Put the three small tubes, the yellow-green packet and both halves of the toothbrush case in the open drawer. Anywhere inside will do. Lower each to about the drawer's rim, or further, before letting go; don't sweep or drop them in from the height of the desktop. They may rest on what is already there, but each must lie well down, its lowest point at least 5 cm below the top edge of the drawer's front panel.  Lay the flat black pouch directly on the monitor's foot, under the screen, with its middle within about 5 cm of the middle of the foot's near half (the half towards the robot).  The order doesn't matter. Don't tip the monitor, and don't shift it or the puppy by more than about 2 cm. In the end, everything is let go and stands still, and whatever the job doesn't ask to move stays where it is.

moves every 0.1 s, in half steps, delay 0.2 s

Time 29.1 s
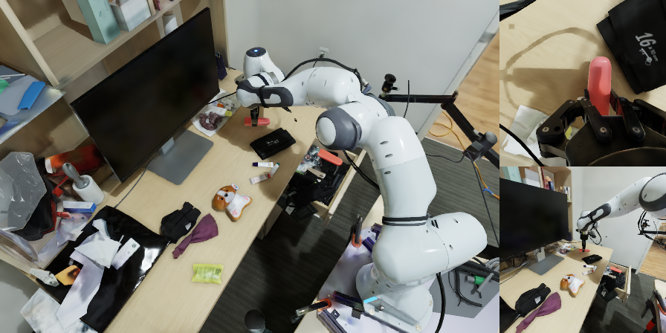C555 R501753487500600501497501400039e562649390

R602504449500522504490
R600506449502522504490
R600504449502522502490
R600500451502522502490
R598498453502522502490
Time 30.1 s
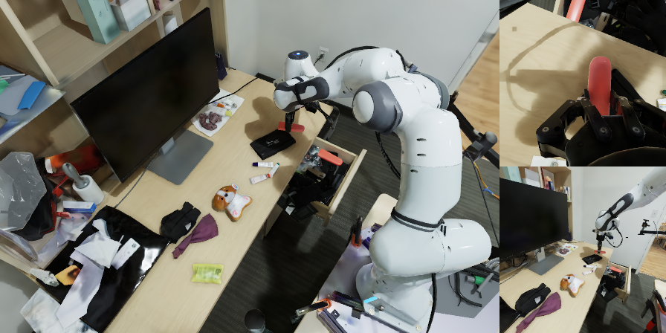C555 R538752476501600498478498402039e580625385

R596496459506522504490
R594496461506522504490
R596496461506522504490
R596496461506520504490
R596498463506520504490
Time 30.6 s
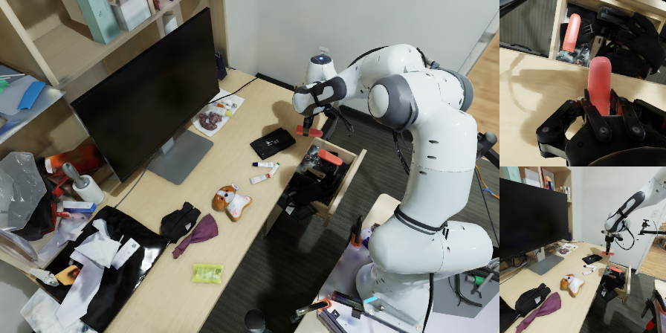C555 R557753471501600498468499405039e586619381

R594508463504520504490
R592518465504518504490
R579540470506518504490
R565558475506518504490
R543576480506518504490
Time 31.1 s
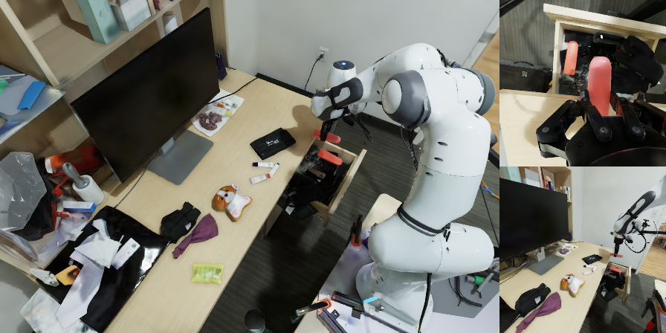C555 R574756466501600498458499409039e591616379

R525592489506518504490
R510602498506520504490
R504608506506522502490
R501610514506518502490
R499610524506516500490
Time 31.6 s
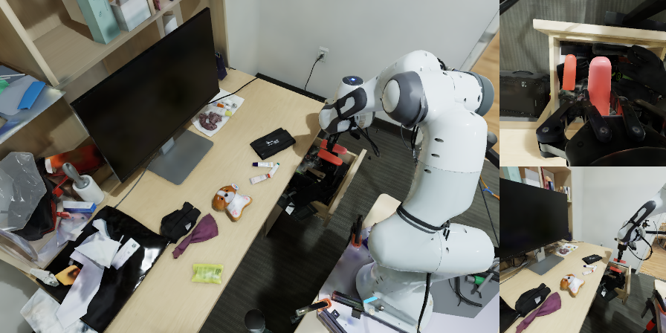C555 R580770461500600498452498413039e593621383

R500608536506512500490
R502602540506510500490
R504580540508510500490
R506570538508510500490
R506560534508508500490
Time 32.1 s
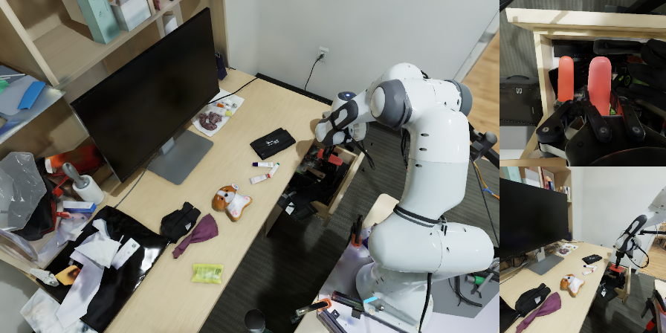C555 R580787463500600497449497414039e593633391

R506552532508508500490
R503548530508508498490
R505542526506506498490
R505534524506506498490
R505530522506506498490
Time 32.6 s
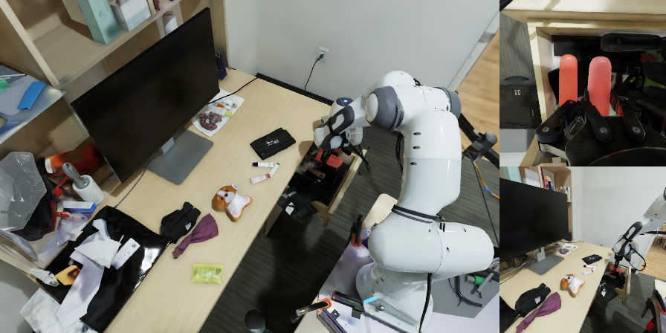C555 R580794465499600498448497415039e593640394

R505528520506506498490
R507530520506506498490
R507530518506506498490
R507528516506506498490
R507522516506506498490
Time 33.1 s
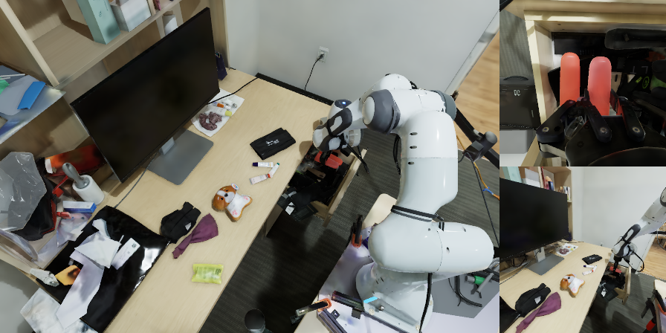C555 R580798467499600498448498415039e592644395

R507516514506506498490
R505512514506506498490
R505510514506506498490
R507510512506506498490
R504510510506506500490
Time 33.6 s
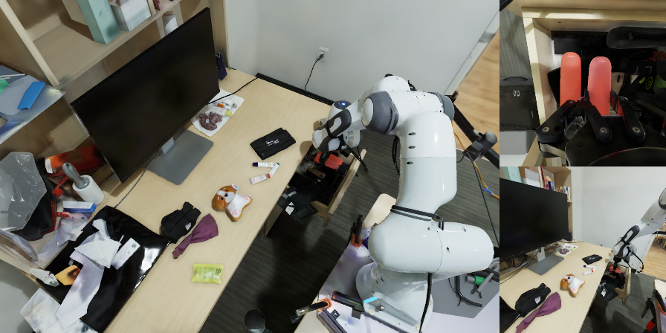C555 R580800467499600498448498415039e592646396

R502510506504504500490
R500506504
hold
hold
hold
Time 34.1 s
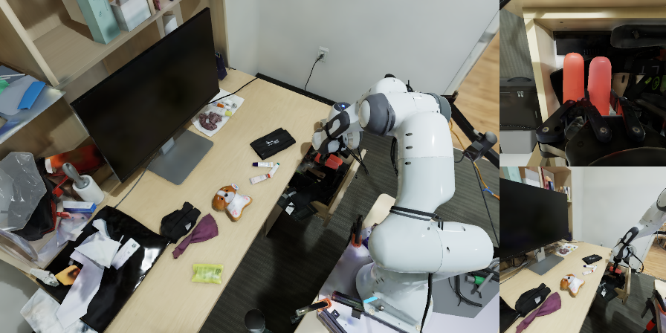C555 R580801469500600500446500416039e591647396

hold
hold
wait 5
R500498498500500500514
R500498498500500500512
R500498498500500500512
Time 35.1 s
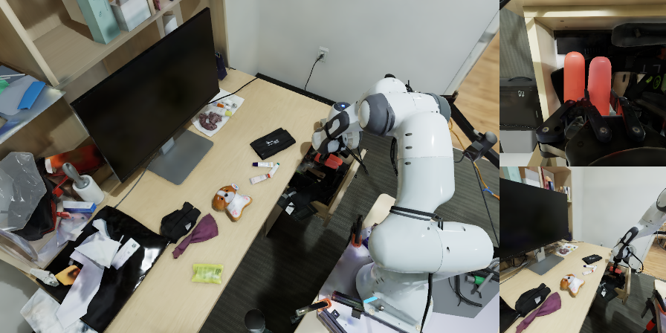C555 R580801469500600500446500416039e591648396

R500498498500500500506
hold
hold
hold
hold
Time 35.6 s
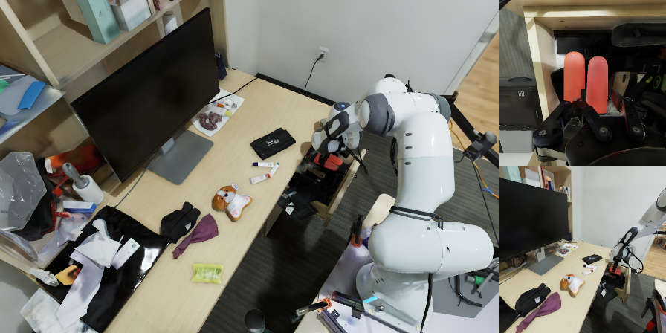C555 R580801469500600500446500416050e591647396

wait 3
R500468492
R501440488
R501392480
R501356474
R500332466498488500500
R500320456494478500500
R489324444492466500500
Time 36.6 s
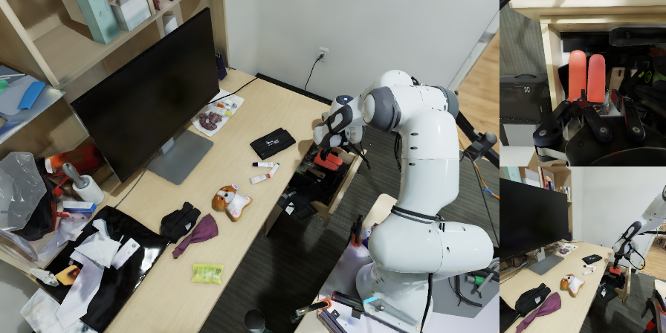C555 R580786470500600504446503416050e591635391

R481330437492460500500
R466366430494460500500
R452400428494464498500
R440440427494466498500
R434466429494468498500
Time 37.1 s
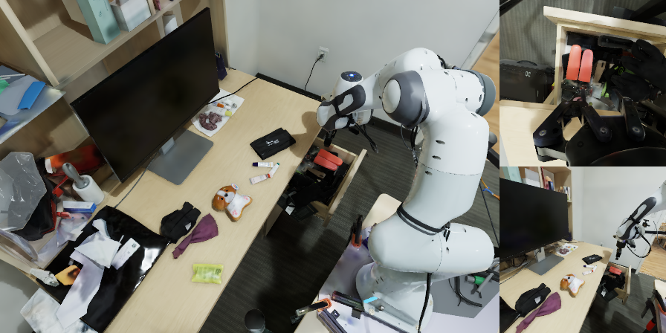C555 R574757463499600503463502407050e591615378

R431484433496468496500
R429492439496468496500
R427494446498466496500
R425494450500466496500
R428494454502468496500
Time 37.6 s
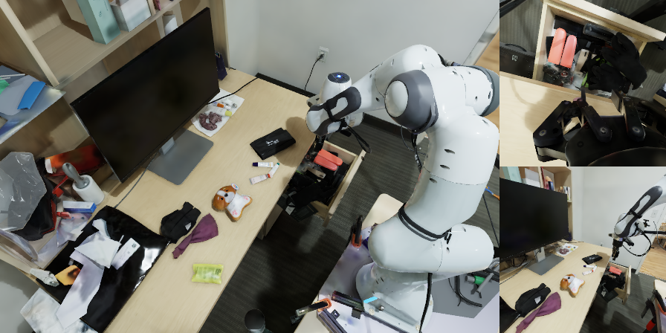C555 R558754451498600500478500402050e588609372

R426494456502468498500
R426494456502468498500
R426494458504468498500
R426496460504468498500
R424496460504468498500
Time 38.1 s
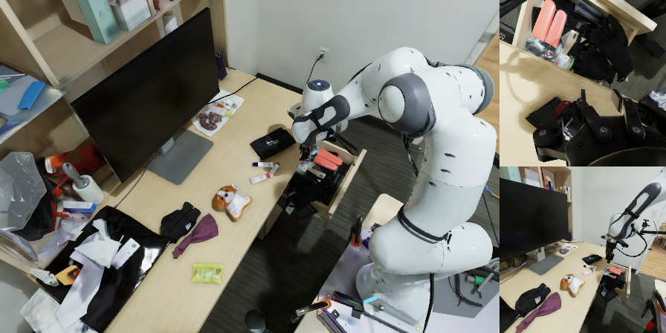C555 R544754442499600499493499400050e583608370

R424496460504468498500
R422494460504470498500
R422494462504470498500
R422496462504470500500
R424496464504472500500
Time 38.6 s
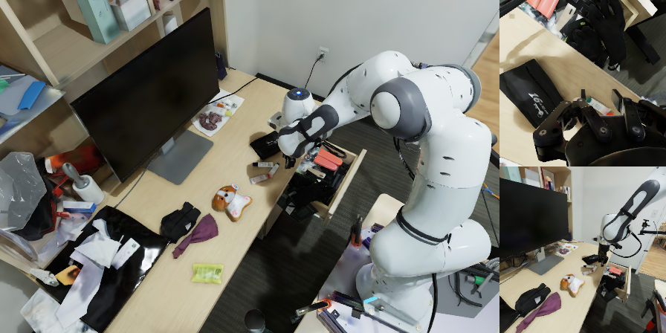C555 R526755432499600499512499401050e577607368

R430498467504474500500
R445498477502478498500
R453500484502482498500
R461502490502484498500
R466502494502484498500
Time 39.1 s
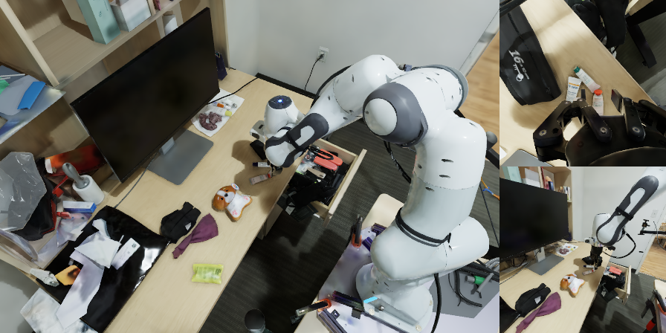C555 R513754424499600499525499403050e573607366

R470502497502486498500
R472502501502488498500
R478504505502490498500
R478504507502490498500
R478504507502492498500
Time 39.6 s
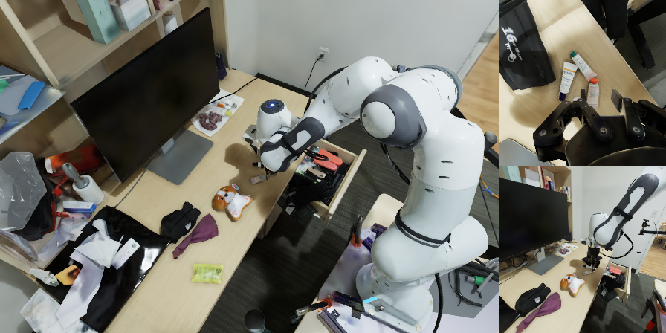C555 R509754421499600499531500405050e571607365

R476504507502492498500
R474504507500492498500
R478504509500492498500
R483504513500494498500
R489506515
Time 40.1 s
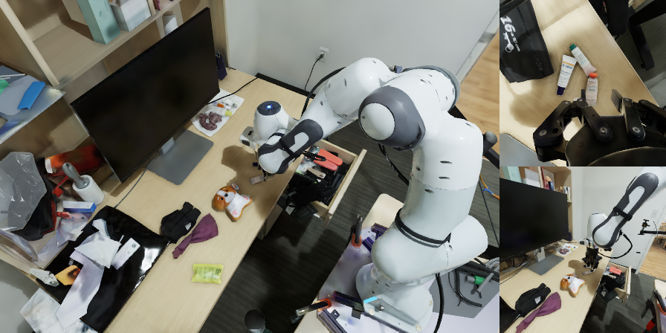C555 R507754419499600500533500406050e570607365

R491506514
R493506514
R493506514
R493504512
R496504508
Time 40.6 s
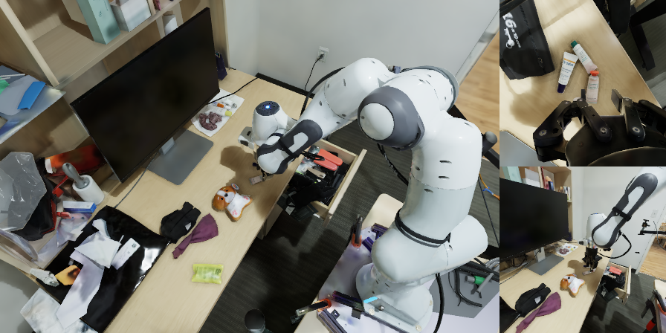C555 R505754420499600500535501406050e569608366

R498502504
hold
hold
R504498498
R504498498
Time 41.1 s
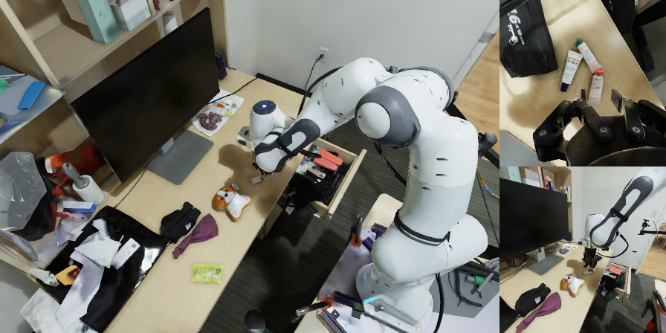C555 R504755421500600500536500407050e569609367

R504498498
R502498498
R502498498
R502498498
R502498498
R506512498500510500487
R510522498500520500487
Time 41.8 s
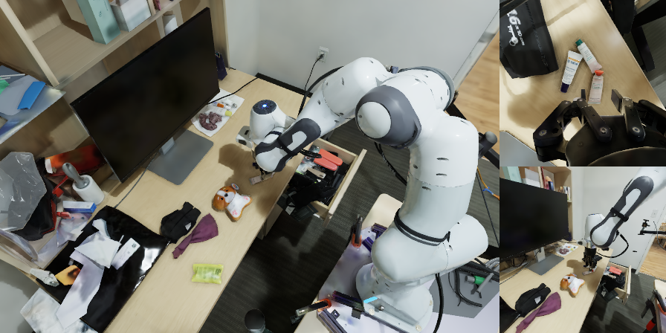C555 R505755421500600500536500407050e569609367

R510528500502522500490
R508532502502514500500
R502532502502508502500
R494530504
R490528504504502504500
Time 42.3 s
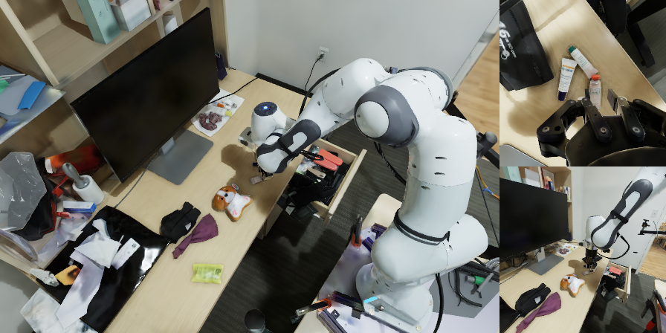C555 R507758421501600498526498404037e569610368

R490526506504500504500
R488526509506500504500
R488522509506500504500
R489518511504500504500
R489514511
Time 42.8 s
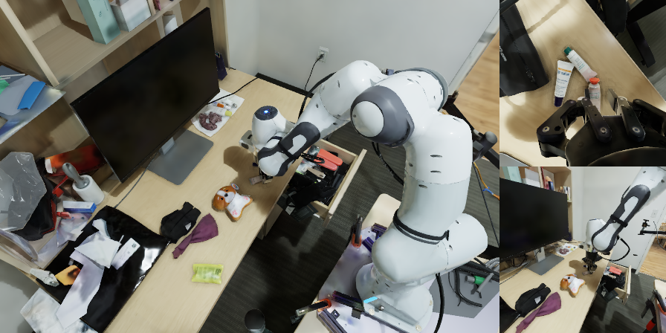C555 R507762420501600498525498403037e568612370

R489510513504500504500
R489508513504500504500
R489508513504500504500
R489508513504498504500
R490508508
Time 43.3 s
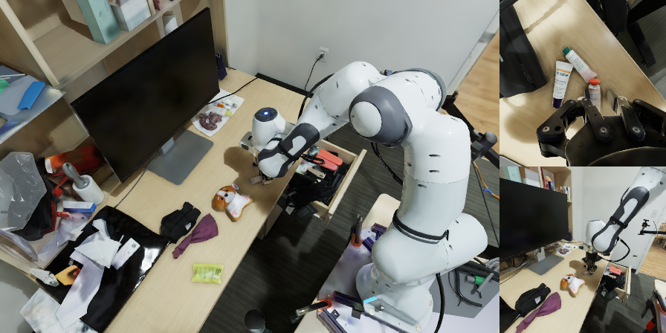C555 R507762420501600498525498403037e568613370

R492506506
R496502502
R498500502
hold
hold
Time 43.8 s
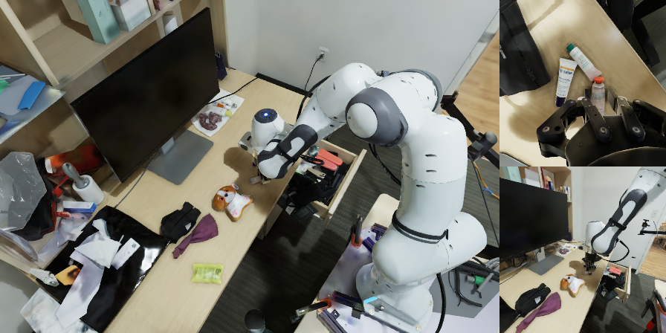C555 R506763421500600500525500403037e566613371

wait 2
R502500500500500500463
R502502500500500500463
R502502498500500500466
R500502498500500500475
R500502498500500500480
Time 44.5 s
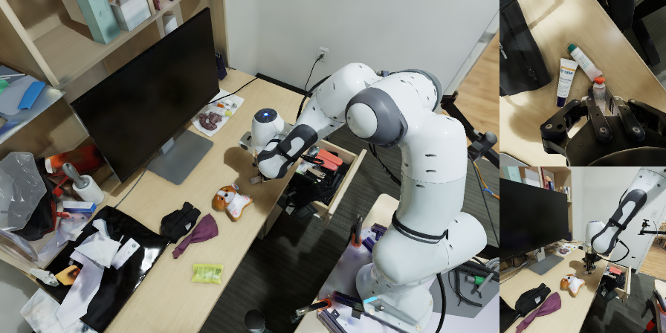C555 R506763421500600500525500403023e566613371

R500502498500500500480
R500502498500500500480
hold
R502472498500506500490
R502442500500512500490
R525420511500520500490
R549406518500526500490
R579424520498528498490
R599448519496528496490
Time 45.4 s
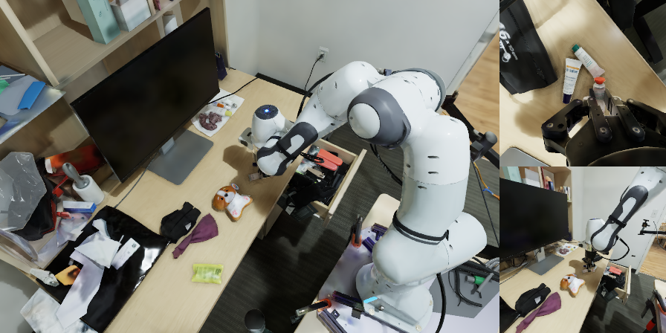C555 R506759424498600502521502402021e568612369

R607470517494526496490
R607484517494526496490
R603488519494524498490
R599488521494524498490
R597488523496522500490
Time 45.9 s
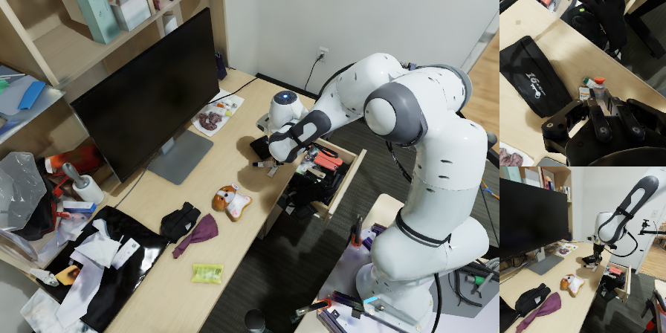C555 R523753433499600502504502400020e575607366

R595486523496522500490
R595486523496522500490
R593486523496524500490
R591486526496524502490
R589488526498522502490
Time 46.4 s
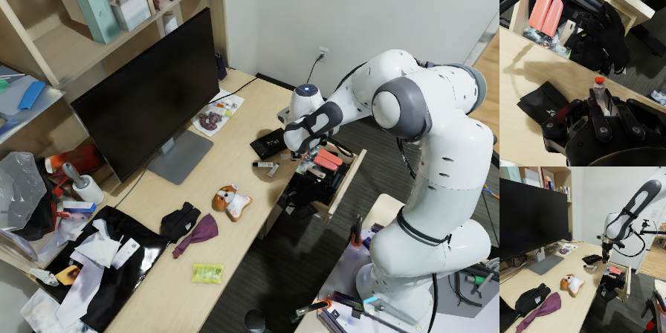C555 R539753440500600502491502400020e580607367

R589488528498522502490
R588488532498522502490
R584488536498524502490
R582490538498524502490
R580500538496522504490
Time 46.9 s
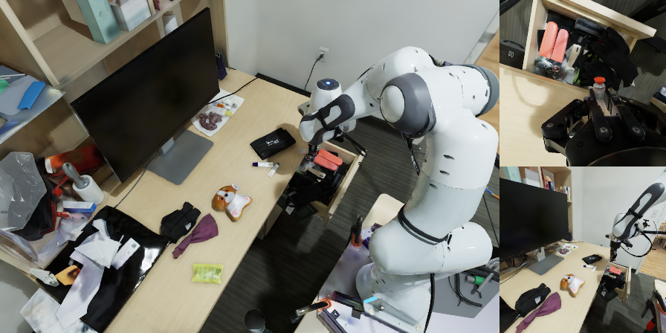C555 R558753448501600502476502403020e585607369

R580510538496522504490
R572534534494522504490
R564554531494524504490
R541576524496524504490
R523590519496524504490
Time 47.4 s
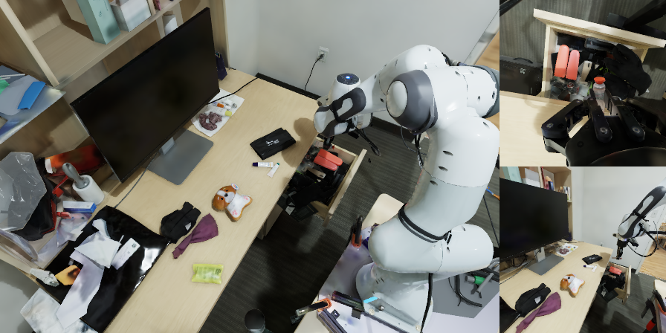C555 R573755454501600502464503407020e589609372

R507600514498526504490
R496602510498528504490
R489602511500526504490
R487602513500524502490
R483600515500518502490
